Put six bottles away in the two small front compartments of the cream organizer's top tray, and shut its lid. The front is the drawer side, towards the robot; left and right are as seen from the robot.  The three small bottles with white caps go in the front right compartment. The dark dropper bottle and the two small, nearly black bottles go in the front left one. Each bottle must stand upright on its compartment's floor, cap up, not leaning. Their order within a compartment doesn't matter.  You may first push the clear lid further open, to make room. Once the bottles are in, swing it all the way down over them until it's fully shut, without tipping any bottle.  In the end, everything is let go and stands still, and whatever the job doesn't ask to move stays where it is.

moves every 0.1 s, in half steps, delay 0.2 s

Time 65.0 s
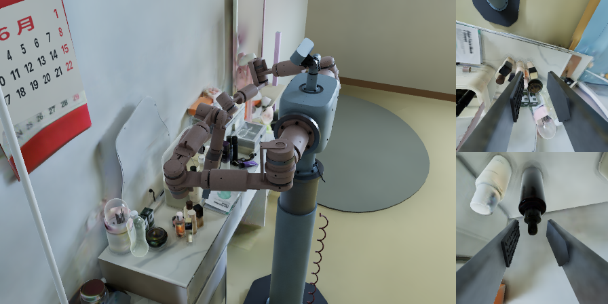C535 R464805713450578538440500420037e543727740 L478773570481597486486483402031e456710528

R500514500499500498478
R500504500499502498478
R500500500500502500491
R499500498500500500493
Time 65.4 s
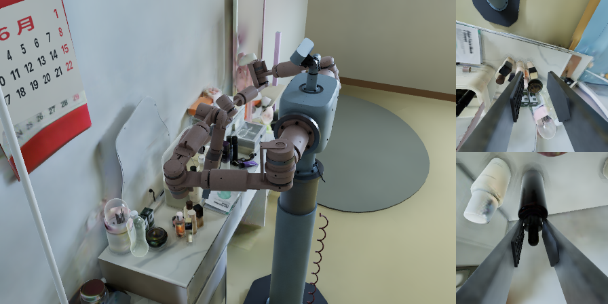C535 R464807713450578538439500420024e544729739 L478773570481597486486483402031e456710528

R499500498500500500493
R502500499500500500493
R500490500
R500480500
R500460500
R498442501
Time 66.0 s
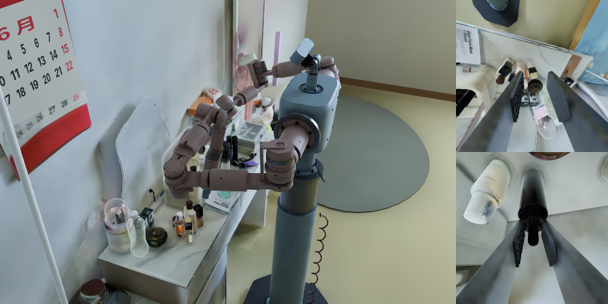C535 R465807712451579538440500420023e543728739 L478773570481597486486483402031e456710528

R496450501
R498466501
R512450487
R522426474
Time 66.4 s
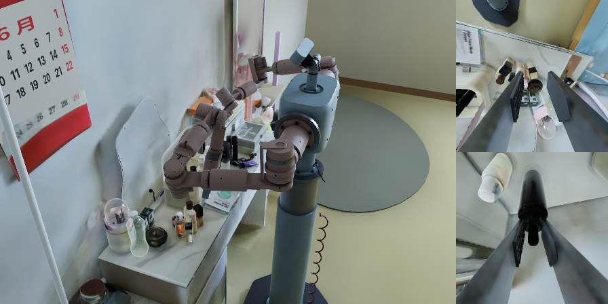C535 R464798712451578538439500420023e542723740 L478773570481597486486483402031e456710528

R527416472503500501490
R533418474504500500490
R535418479506500500504
R537420485509500501500
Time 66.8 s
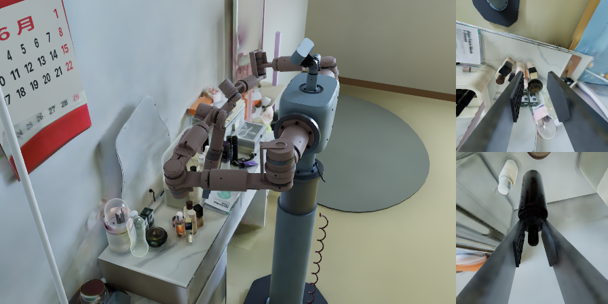C535 R471782708451578539439502421022e540715739 L478773570481597486486483402031e456710528

R541420490510500503490
R544422491512498502490
R544422497513498501504
R545422504513498501500
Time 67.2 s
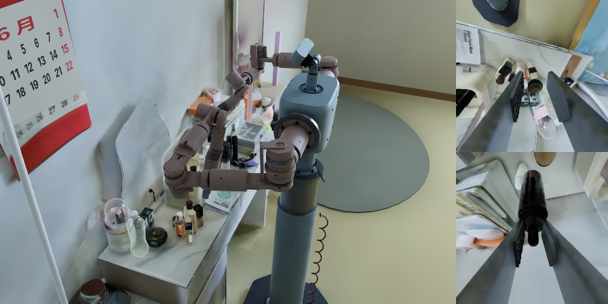C535 R479768706451575544439506421022e537707737 L478773570481597486486483402031e456710528

R525454503507498501490e495458493
R506484500e499476498
R500496500501500502504
hold
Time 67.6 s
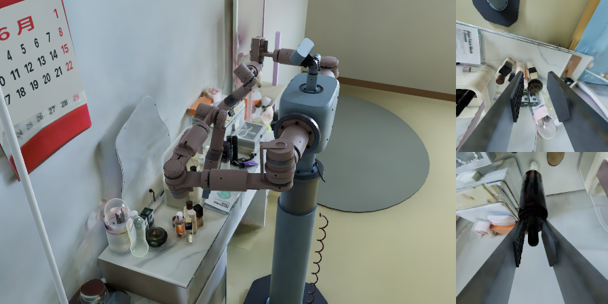C535 R486757706451572548439511421022e536699735 L478773570481597486486483402031e456710528

R500500500500500500490
hold
R500500500500500500504
R516502444497488493500e488506470
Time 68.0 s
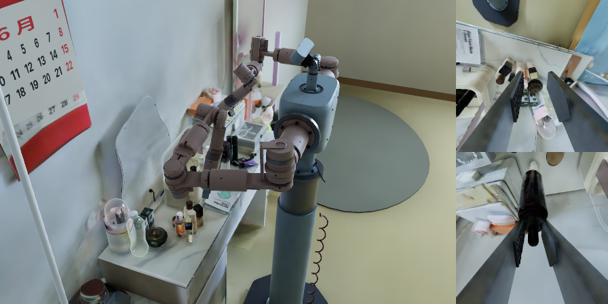C535 R486756706450572548439511421022e535699734 L478773570481597486486483402031e456710528

R563502330488460475490e467518412
R609494253481436463490e457528366
R604488298483444468504e470524383
R553492407492474486500e488510442
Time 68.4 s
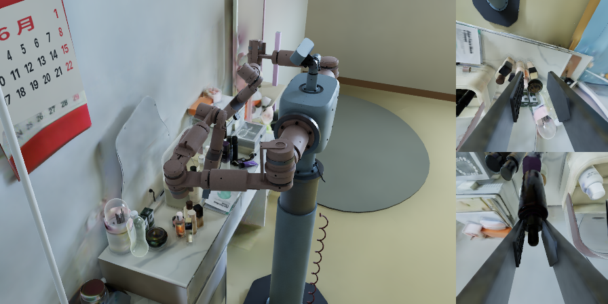C535 R494756684452580536456513411022e532700725 L478773570481597486486483402031e456710528

R511498478499494498490
hold
R500500500500500500504
hold
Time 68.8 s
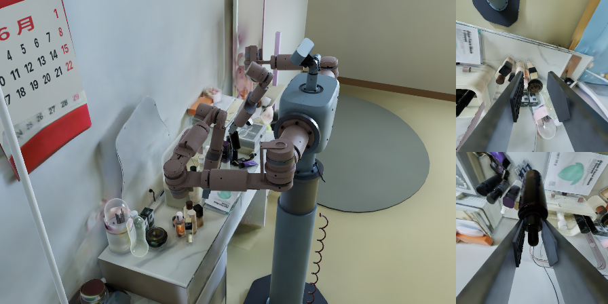C535 R504755665455586522474512404022e529703712 L478773570481597486486483402031e456710528

R488508481496498500490e500508496
R454526439488490503490e500528485
R412544395484480509504e500552472
R383550377484474515500e504566462
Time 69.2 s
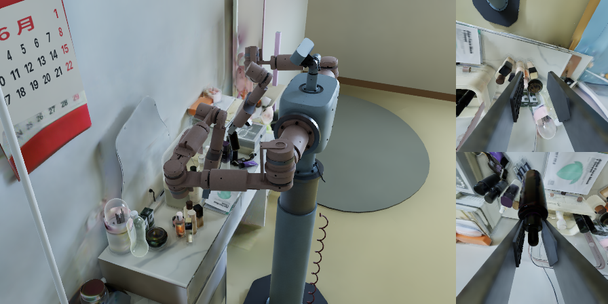C535 R500757660453587518478508403022e529706711 L478773570481597486486483402031e456710528

R377548383489472520490e508568460
R395538411496476521490e508560467
R433524447500486515504e507540475
R474512478498494505500e503516490
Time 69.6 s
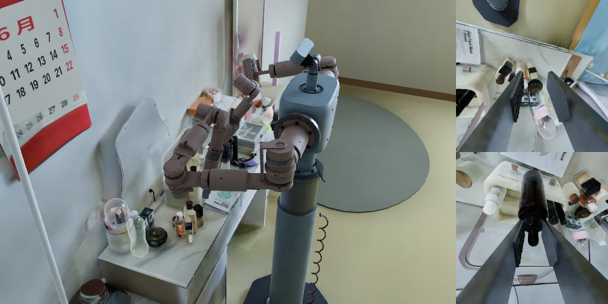C535 R475766638440580501497500400022e529716705 L478773570481597486486483402031e456710528

R496504495498498501490
hold
R500500500500500500504
hold
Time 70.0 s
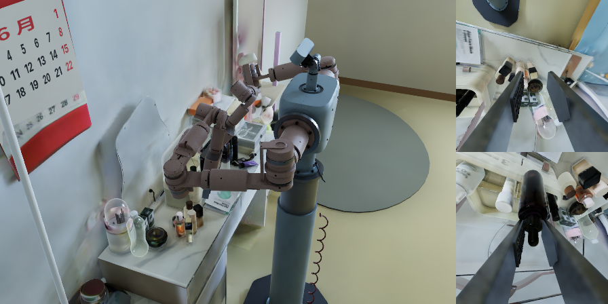C535 R472768634438579499500499400022e530720703 L478773570481597486486483402031e456710528

R500500500500500500490
R488500503
R477502507502500499504
R471502509
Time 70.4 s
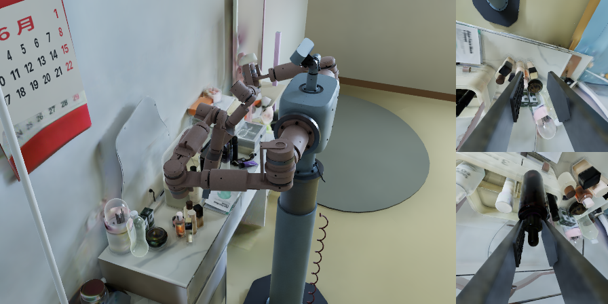C535 R472768635438579499500499400022e530720703 L478773570481597486486483402031e456710528

R473500509500502500490
R473500509
R473502509501500502504
R483510505
